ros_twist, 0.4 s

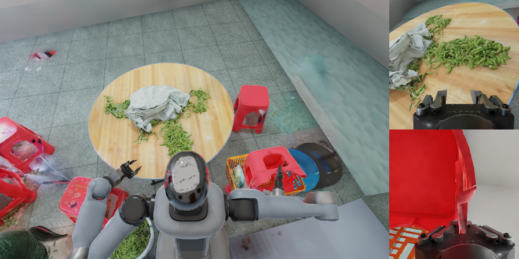R 353 -583 40, 94 -31 -16, 18 3 98, 8. L 313 318 183, 69 -38 -62, -68 -63 -38, 43. Camera -191 -28 1330, 55 1 -84, 0 -100 -1

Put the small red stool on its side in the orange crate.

right_twist: {linear: {x: -0.001, y: -0.001, z: 0.002}, angular: {x: -0.01, y: 0.01, z: 0.00}}
right_gripper: {position: 0.040}
left_twist: {linear: {x: 0.000, y: 0.000, z: 0.000}, angular: {x: 0.00, y: 0.00, z: 0.00}}
left_gripper: {position: 0.045}
